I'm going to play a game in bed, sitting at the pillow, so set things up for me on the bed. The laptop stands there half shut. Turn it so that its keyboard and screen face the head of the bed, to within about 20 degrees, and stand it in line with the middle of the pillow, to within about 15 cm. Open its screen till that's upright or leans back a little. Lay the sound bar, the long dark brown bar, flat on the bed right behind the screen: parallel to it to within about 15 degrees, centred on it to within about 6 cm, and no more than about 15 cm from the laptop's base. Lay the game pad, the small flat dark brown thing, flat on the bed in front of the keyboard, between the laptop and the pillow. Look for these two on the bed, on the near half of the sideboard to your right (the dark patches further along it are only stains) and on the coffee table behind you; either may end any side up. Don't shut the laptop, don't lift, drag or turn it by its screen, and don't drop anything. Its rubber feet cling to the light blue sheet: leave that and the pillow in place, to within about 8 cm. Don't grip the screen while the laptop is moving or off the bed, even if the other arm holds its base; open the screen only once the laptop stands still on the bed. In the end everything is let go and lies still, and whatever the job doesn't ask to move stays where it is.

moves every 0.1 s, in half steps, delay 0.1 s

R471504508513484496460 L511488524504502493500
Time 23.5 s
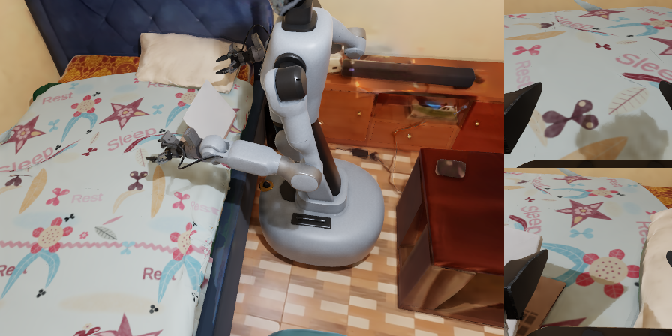C548 R434768645404527495495499600099e591736629 L377773518410528533534500594098e531767473

R442508517525468493460 L523476550509506487500
R428506523531464493460 L529458562513508486500e479502485
R430512518529464492460 L530460560510508485500e470502477
R435514506529462492460 L533460557506508484500
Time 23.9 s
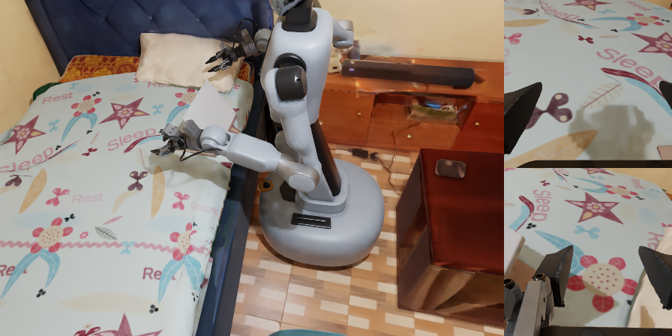C548 R422769647409534477469481593047e579734646 L383770528415537539538489592098e526767468

R437516500529462492460 L535460556507508481500
R442516488526462490469 L540462551505508480500e378448334
R444516481526462490483 L548472549498508478500e369438359
R449516475526462490500 L558478550497508476500e381444408
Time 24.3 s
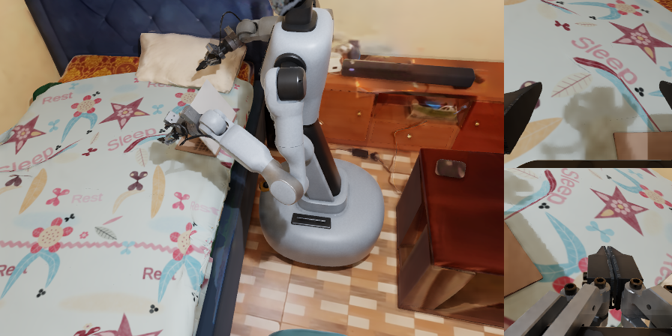C548 R410772644421546460443466575000e559729662 L391764539425549544538478590098e510761452

R452518472526462490500 L559480545498508478500
R457518467527462492500 L559490539497508476500
R460518464525460493500 L563498536495508474500e419472488
R466520456523460493500 L563506530491506476500e430480502
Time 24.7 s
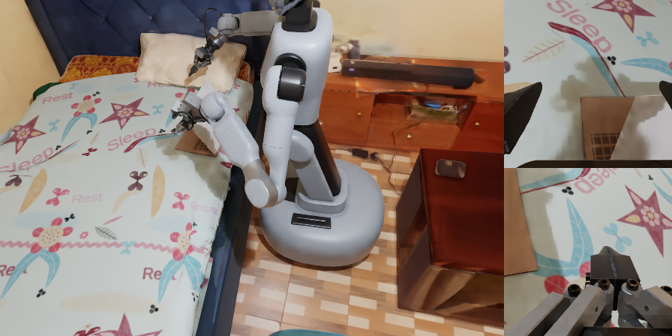C548 R402776636438560450422459547000e539728667 L404764547438564546538473589098e492755444

R469522457523460493500 L568512532491504476500
R473524452522460491500 L570522532491504476500
R475526451522460491500 L572528531489506476500e452494522
R478528448522460491500 L567534530487506479500e444484516
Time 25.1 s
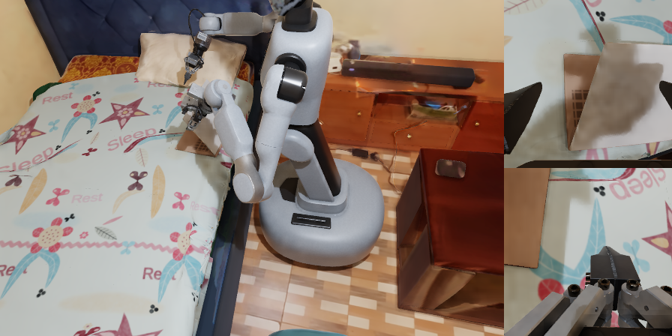C548 R398781627458572445410458514000e519729665 L420769553454578542535472589098e480753448

R480530447522460491500 L562538528488504481500
R484530446522458491500e407476481 L564546533488504481500
R487532448522458489500e407466481 L558548535487504483500e384422503
R490534453524460489500 L551552533483504486500e381418522
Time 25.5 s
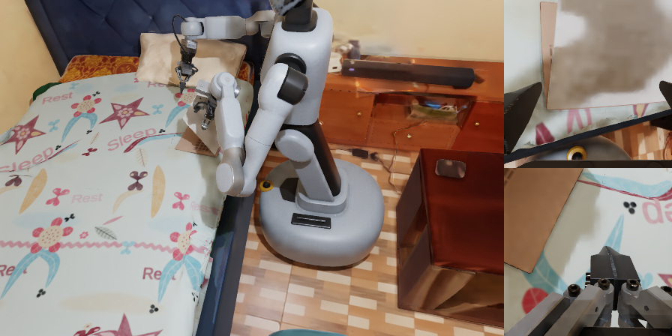C548 R395788615482585450409466475000e497727659 L435779561468588535534476591098e461743453

R492534450524460489500 L549554533482504489500
R494530452522458489500 L546552536481502493500
R493528454522458491500e415458460 L544552535482500495500e403424587
R493528460522460491500e417450460 L539552532479500500500
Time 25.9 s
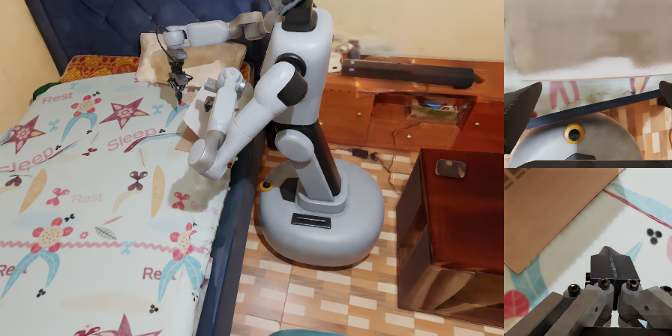C548 R394794605499591459418476447000e482722651 L445789568475593526533483593098e444731465

R497528468526460488500 L535554534478500502500
R498526465524460489500 L537554535477500500500e446436635
R496524464524458491500 L533554534477498500500e463440636
R498516486517476493500 L508530521487500504500
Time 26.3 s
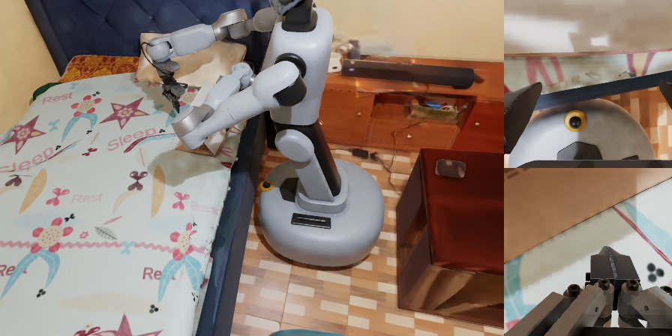C548 R393799597515596477438492422000e468714641 L455800576475596511534498594098e432720486

R499506502508494498500 L493510504
R500504515 L493502498
R499502504
hold
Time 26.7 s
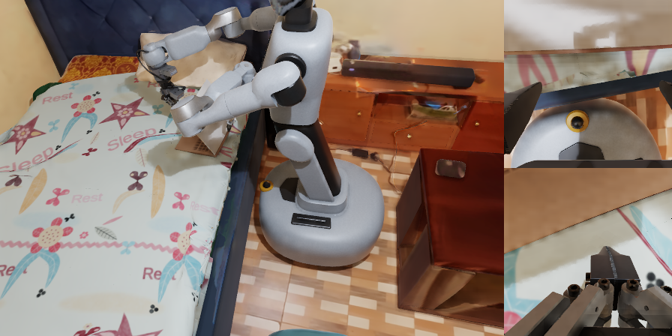C548 R393799597517597481440495420000e464711637 L455801577474596509534500594098e430717493

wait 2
R503524497 L490524501
R507542496 L484542503
R513548496 L485546498498498499500e497490511
R508528500e494484500 L492526500e491476517
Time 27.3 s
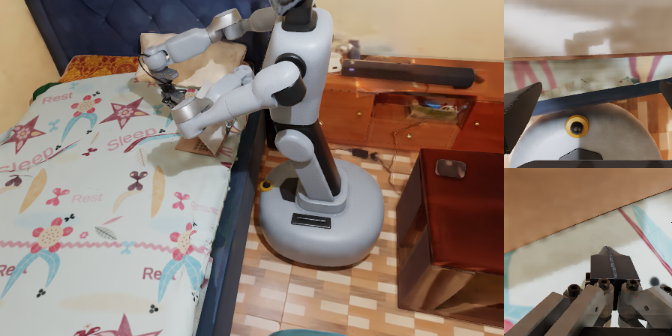C548 R394806597517597481440495420000e463712637 L453808577475596509533500594098e431717494

R506522498e490474501 L488518503
R503522510 L492522502
R506524507 L494524500
R504520499 L496520501e497490511
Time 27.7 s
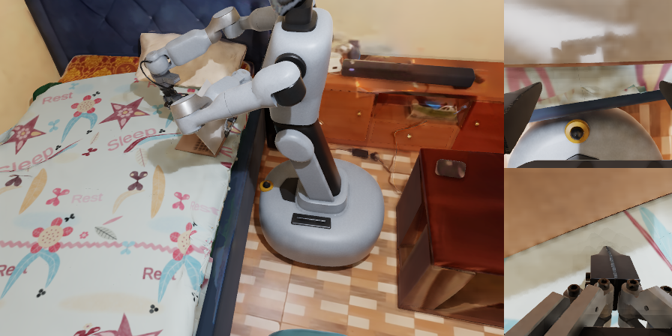C548 R394810596517597481440495420000e462710636 L451811577474596509533500595098e430715495

R504518499e493486496 L498516501e496486514
R504516499e491480496 L494512502
R504514507 L496514501
R505514503 L499514502
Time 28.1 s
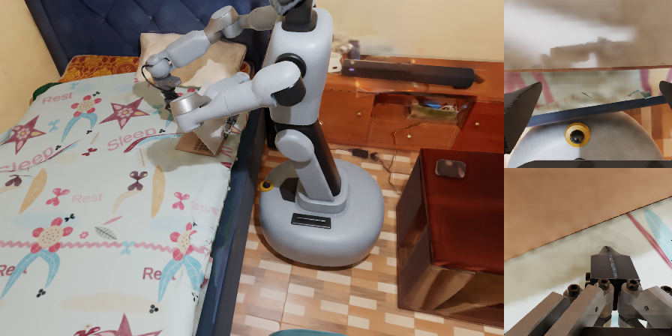C548 R395813596517597481440495420000e462709635 L449814577474596509533500595098e430714497

R504512499 L501512502
R502508499 L501506502
Re495492497
Re496490499
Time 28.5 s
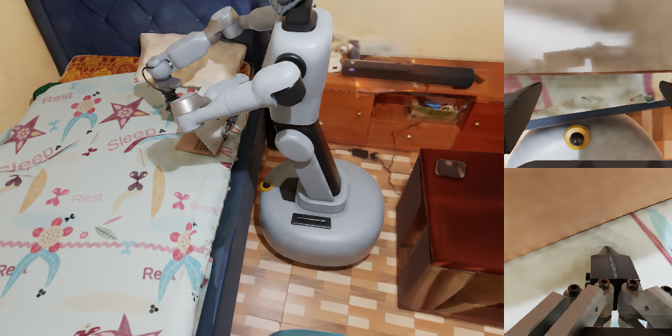C548 R395814595517597481440495421000e461709635 L449816577474596509532500595098e430715497

L504500501
L504500501
hold
hold
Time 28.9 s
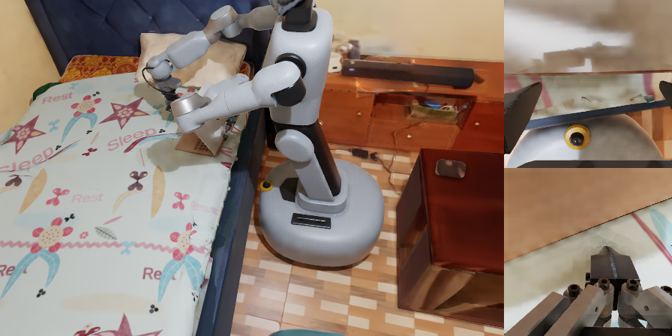C548 R395814596517597481440495420000e461708635 L449816577474596509533500594098e430715497

hold
R502506499 L502506501
R502512499498500499500 L502512501
R502510499 L499510498
R501510502 L498510499
R500512500 L498512501
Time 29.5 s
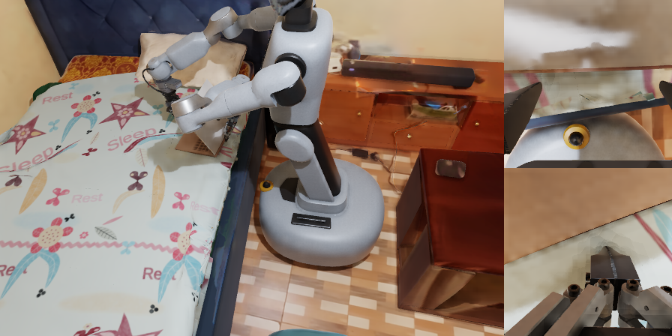C548 R395816596517596480440494420000e461709634 L450817578474596509533500594098e430716497

R500510500e494492493 L498510499
R500510500e494492493 L498510499
R499512504 L498514499
R501508504 L498510499
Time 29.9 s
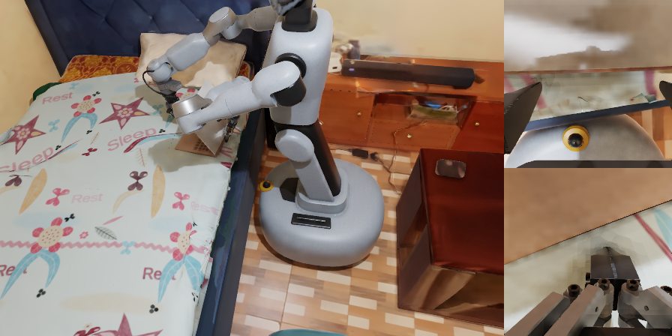C548 R395818595517596480440494420000e460708632 L450820578474596509533500594098e431717497

R502510501 L496510499
R502516501 L498514499
R500500500 L500500500
R500500500 L500500500
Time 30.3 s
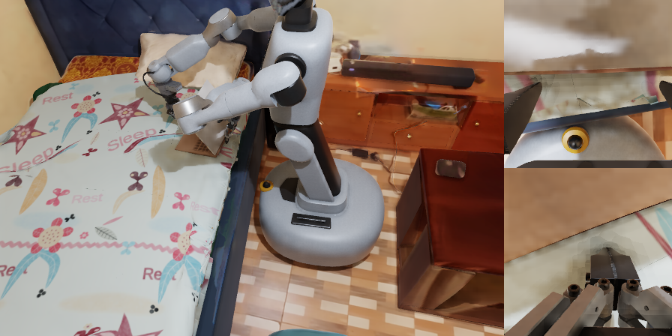C548 R395819595517596480440494420000e460709632 L450821578474596509533500594099e431718498

hold
R500500500 L499500498
R502500501
R514498504 L489496505
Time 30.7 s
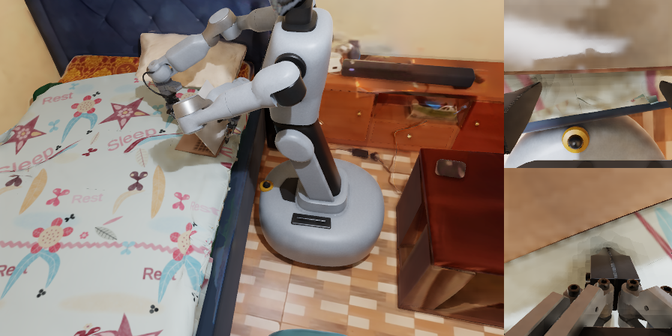C548 R395819595517596480440494420000e460709633 L450821578474596509533500594099e431718498

R527496507 L479492513
R530502502 L469490515503498503500
R525506493499496498500 L467492510
R525510486499494496500 L467490508502498506500
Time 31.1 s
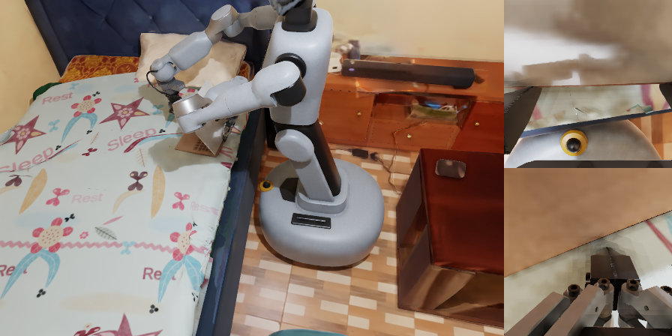C548 R398818596516597480439494421000e462708637 L448820580475596509533500594099e431717498

R530516483498494494500 L457486510503496510500
R536520479498494492500 L447484511503496512500
R541524476497494490500 L437480514506496513500
R541514476495494491500 L437472514506496513500e495492491
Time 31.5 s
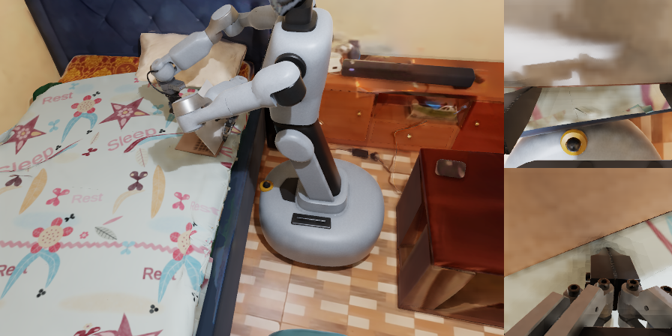C548 R398818596516597481439494421000e462708637 L448820580475596509533500594099e431717498

R540506474496494493500 L436462517506496513500e495488489
R540496474496494493500 L437454519506496513500
R538488472496492493500e497484505 L436448523506494515500
R531480470496492493500e495478504 L432444524508494514500
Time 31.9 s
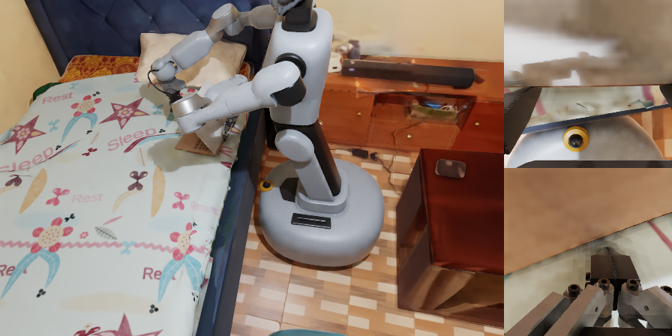C548 R399816597517597480438495421000e463706639 L449817579475597508534500594099e430716497

R527478471496492493500 L431444527508494514500
R531492470494494493500 L435454525508494514500
R533502470494494493500 L436466523508494514500
R533508470494492493500 L436472523508494512500
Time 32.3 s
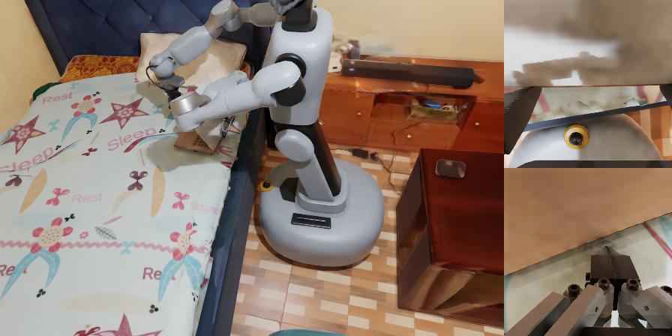C548 R399813597516597481439495421000e462703640 L448813579475596509534500594099e429714497

R532508468494492493500 L433472522508492514500
R532508468494492493500 L433472522506492515500
R530508468494494493500 L433472522506494515500
R531508470496494493500 L433472522508494514500
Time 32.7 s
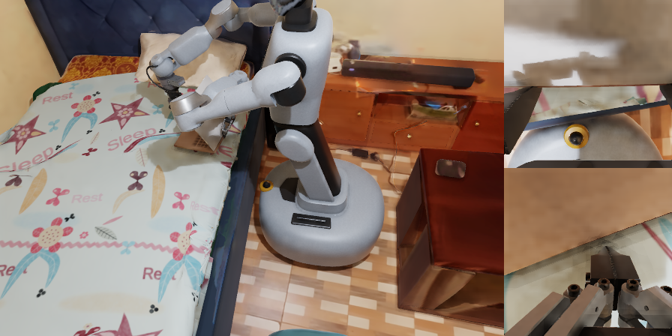C548 R399813597516597481439495421000e462703640 L448813579475596509534500594099e429714497

R531508470496494493500 L434472524508494514500
R530508468494492493500 L433472522508494514500
R530508468494492493500 L433472522506494515500
R530508468494494493500 L433472522506494515500
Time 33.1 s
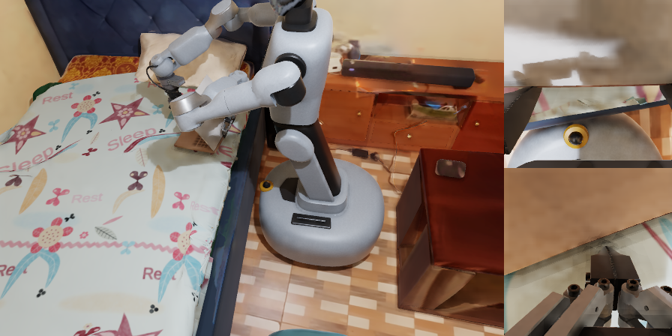C548 R399813597517597481439495421000e462703640 L448813579475596509534500594099e429714496

R528508475494500493500 L427472521506500515500
R523506481494506493500 L420472519508506514500
R522506481494508493500 L416472518508508514500
R520506477492508494500 L415470517506508515500
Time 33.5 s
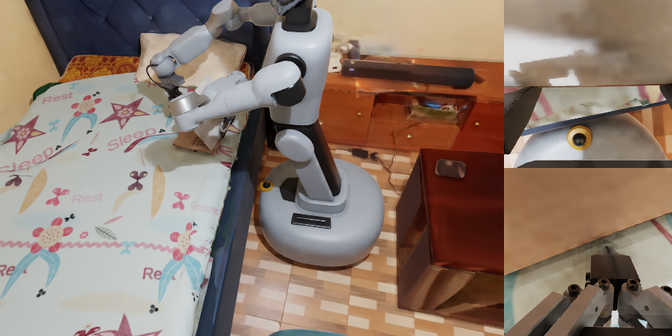C548 R398813599515597480434495425000e463703641 L446813578476597510540500592099e429712495

R522506481492508494500 L416468520508510514500
R521506479492508494500 L417466522509510516500
R520506477492510494500 L414466521509512516500
R520506477492512494500e504498505 L413466521509514516500
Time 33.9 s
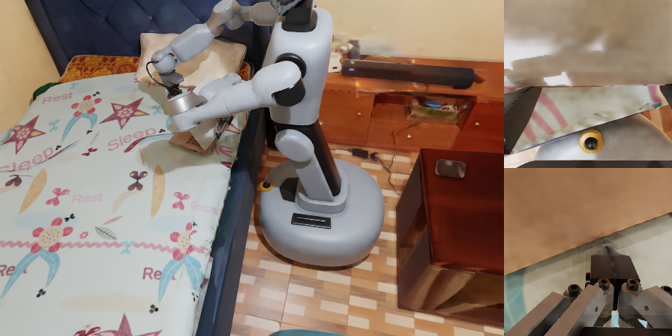C548 R397812603513597479426495433000e464703643 L442813577478597513550500587099e427709491

R520504475492514494500e504498505 L413464521509514516500
R518502476492512494500 L412462526509516516500
R517502472490512495500 L412462526508516514500e498486471
R516500468490512495500 L414464525508516514500e500492471
